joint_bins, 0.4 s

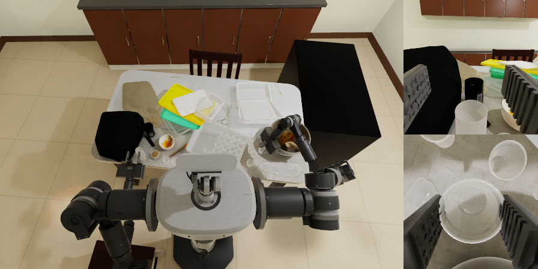R joints -69 52 70 -99 55 102 -81, 438 -377 99, -6 20 -98, 96 28 -1, 41. L joints -44 -103 96 -117 25 -26 -10, 373 397 199, 99 -7 12, -7 -100 0, 56. Camera -179 15 1399, 49 -1 -87, -2 -100 0

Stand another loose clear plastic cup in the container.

137 123 125 123 137 135 136 120 128 128 128 128 128 128 128 179
